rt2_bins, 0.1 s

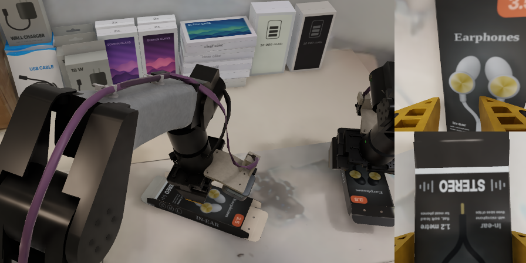R 300 -342 59, 36 -18 -91, -39 -92 3, 71. L 329 -45 51, 5 -22 -98, -77 61 -17, 31. Camera -77 76 620, 68 -18 -71, -25 -97 0

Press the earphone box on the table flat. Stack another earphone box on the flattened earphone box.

0 128 128 128 128 128 128 65 128 128 128 128 128 128 173
